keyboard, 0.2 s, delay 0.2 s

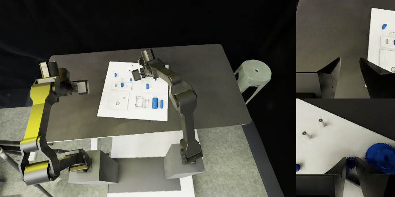R -18 832 623, -23 81 53, 92 0 40, 12. L -359 683 419, -5 82 57, 100 0 8, 32. Camera 865, 0 88 47, 100 0 0

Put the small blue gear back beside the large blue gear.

R> z19 L> x1
